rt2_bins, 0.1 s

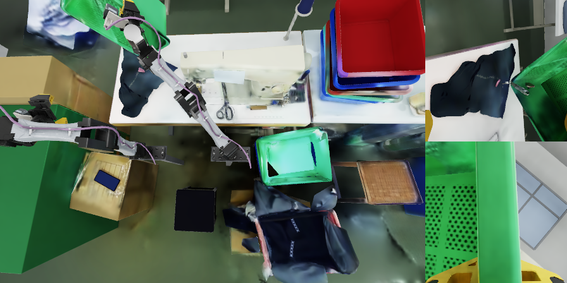R 545 198 406, 90 28 33, -1 -76 65, 11. L 132 481 326, 80 14 -58, 59 -12 80, 93. Camera -116 -205 952, 19 8 -98, 3 -100 -7

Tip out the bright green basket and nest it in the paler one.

0 123 131 129 125 123 128 255 128 128 128 128 128 128 0
